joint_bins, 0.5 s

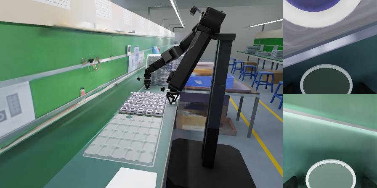R joints -46 33 73 -41 -69 4 56, 482 -356 13, 1 1 -100, 22 -98 0, 61. L joints 25 -12 -94 94 47 69 -65, 196 -1 12, 0 0 -100, -33 -94 0, 59. Camera 113 1248 472, 25 -92 -31, -97 -26 0

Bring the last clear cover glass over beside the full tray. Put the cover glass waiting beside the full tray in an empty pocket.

128 128 126 130 126 129 127 106 124 128 132 126 119 124 123 106
